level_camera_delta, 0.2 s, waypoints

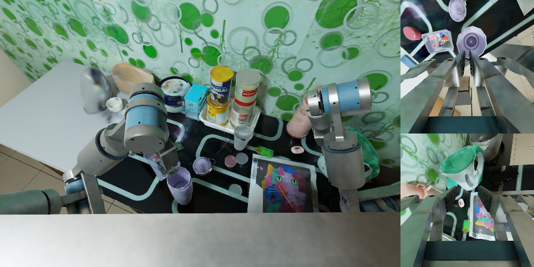R 465 593 356, 59 79 16, -16 31 -94, 47. L -101 592 251, -2 100 4, 57 5 -82, 9. Base. Camera 1006, 0 82 57, 100 0 0

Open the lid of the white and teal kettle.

R500500498499500500538 L500500500500500500499 B500500500
